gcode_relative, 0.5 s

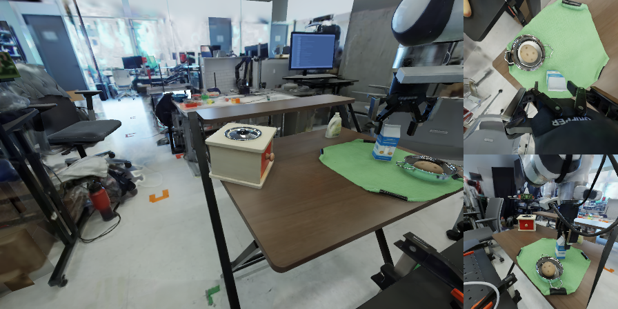R 576 -150 84, -3 -2 -100, 59 80 -4, 76. Camera 260 448 288, 84 -29 -46, -34 -94 -3

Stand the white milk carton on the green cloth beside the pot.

G91 G1 X-0.3 Y0.0 Z-6.9 A0.0 B0.0 C0.2 S75.6
